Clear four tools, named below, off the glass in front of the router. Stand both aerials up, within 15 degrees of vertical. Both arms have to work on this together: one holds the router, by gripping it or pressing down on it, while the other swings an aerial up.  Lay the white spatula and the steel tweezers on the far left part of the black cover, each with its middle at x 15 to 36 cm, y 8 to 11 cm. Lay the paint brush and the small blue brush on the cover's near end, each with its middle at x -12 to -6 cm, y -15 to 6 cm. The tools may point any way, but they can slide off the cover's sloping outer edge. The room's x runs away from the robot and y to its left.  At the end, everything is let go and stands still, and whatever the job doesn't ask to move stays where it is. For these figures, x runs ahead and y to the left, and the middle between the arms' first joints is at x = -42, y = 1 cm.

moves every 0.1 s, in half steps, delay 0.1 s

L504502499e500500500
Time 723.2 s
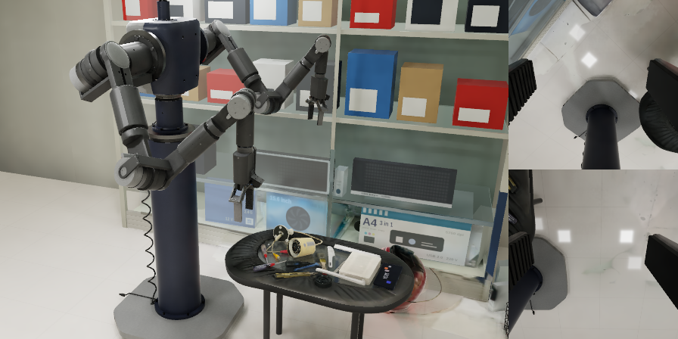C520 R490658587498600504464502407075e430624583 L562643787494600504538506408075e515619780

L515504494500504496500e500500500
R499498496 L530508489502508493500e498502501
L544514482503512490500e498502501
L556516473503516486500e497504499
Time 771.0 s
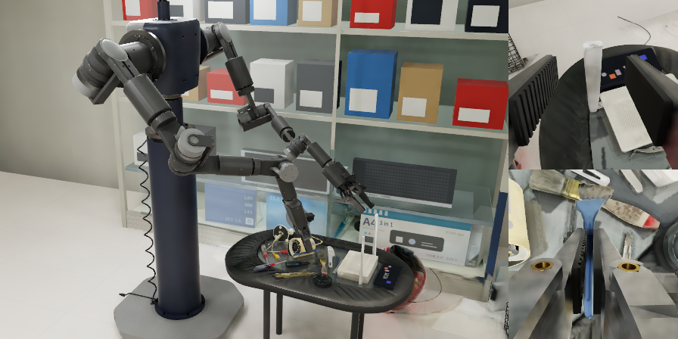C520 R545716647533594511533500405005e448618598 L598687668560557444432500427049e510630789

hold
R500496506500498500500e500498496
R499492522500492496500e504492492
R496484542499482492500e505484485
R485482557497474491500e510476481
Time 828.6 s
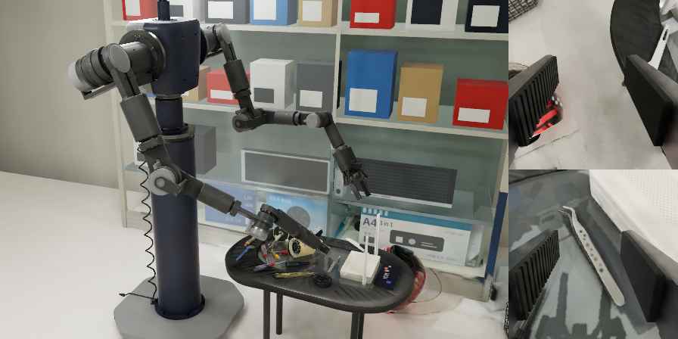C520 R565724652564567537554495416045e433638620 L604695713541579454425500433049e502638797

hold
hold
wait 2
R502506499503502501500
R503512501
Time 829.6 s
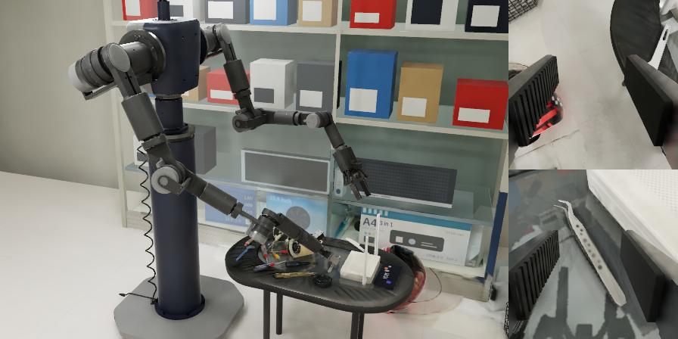C520 R565727651564567539553498415045e436637622 L604695713541579454425500433049e502638797

R504506499
R501506502
R501508502
R500508500
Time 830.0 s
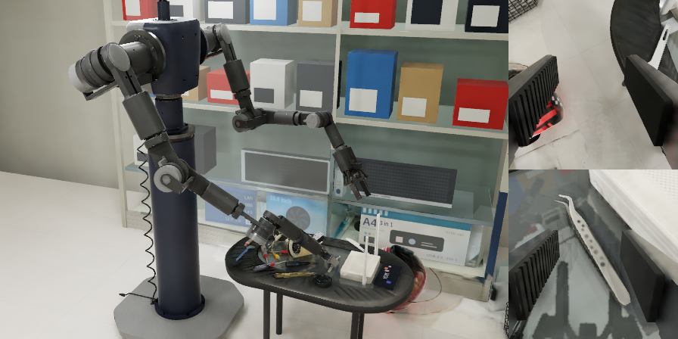C520 R565729651563567539554499416045e439635623 L604695713541579454425500433049e502638797

R500506500
R500504500
R500504500
R500504500
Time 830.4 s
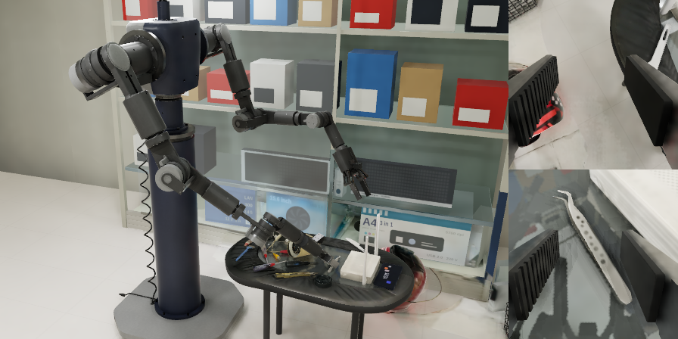C520 R565730651563567540554500416045e440635624 L604695713541579454425500433049e502638797

R501504502
R498504501
R496504501
R496504501
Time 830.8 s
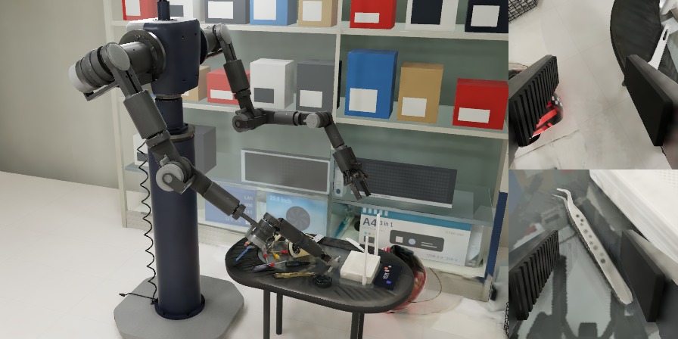C520 R565731651563567540554500416045e440634624 L604695713541579454425500433049e502638797

R496504500
R496504500
R496506500
R497504499
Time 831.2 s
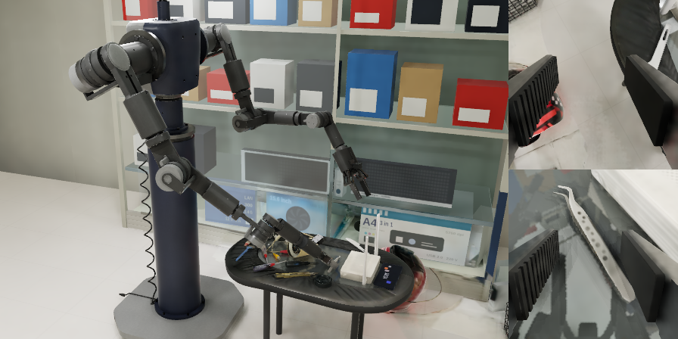C520 R565731652563567540554500416045e440635624 L604695713541579454425500433049e502638797

hold
R498502501
R498502501501502502460
R498500501501502502460
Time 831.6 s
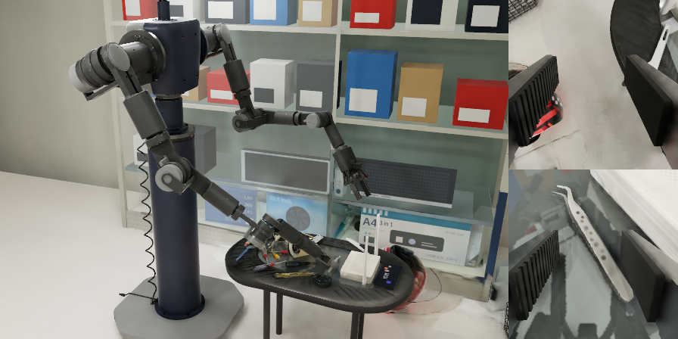C520 R565731651563567539554499416045e440635624 L604695713541579454425500433049e502638797

R500500500500500500467
R499502498500500500487
R501498502500500500492
R500500500500500500492
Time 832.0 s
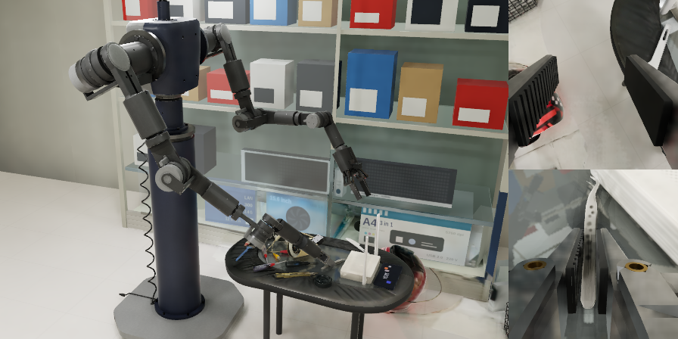C520 R565731651563567539553500415009e440635624 L604695713541579454425500433049e502638797

R500500500500500500492
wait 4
R496492501
R494484502
R494480502
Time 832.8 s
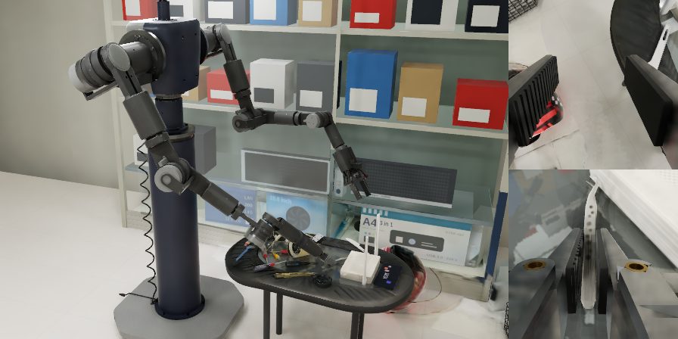C520 R565730652563567539552501415009e439636624 L604695713541579454425500433049e502638797

R492476503
R495474504
R496482501
R496480501
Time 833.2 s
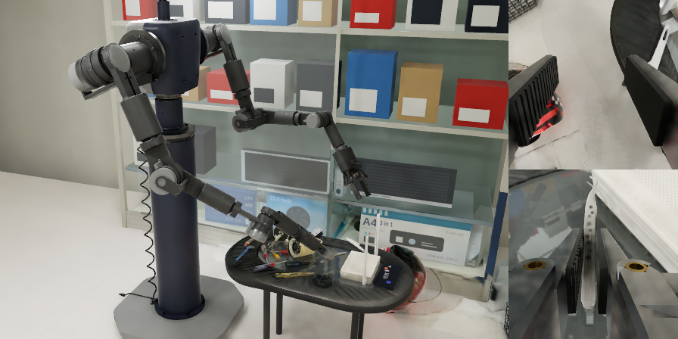C520 R564725652563567539552500415009e434638621 L604695713541579454425500433049e502638797

R496476501
R499474503
R498476501
R498488501
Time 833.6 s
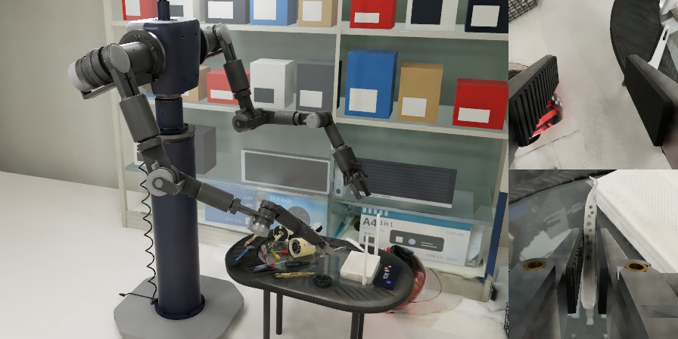C520 R564720653563567539552500415009e432639618 L604695713541579454425500433049e502638797

hold
hold
hold
R513502512499502498492e511498519
R543504548499504498492e539490565
